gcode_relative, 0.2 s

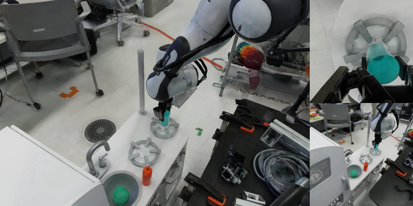R 619 -169 82, 1 0 -100, 0 100 0, 48. Camera 264 426 808, 41 -60 -68, -82 -57 0

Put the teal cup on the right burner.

G91 G1 X-0.1 Y0.1 Z-0.8 A0.0 B0.0 C0.0 S7.3
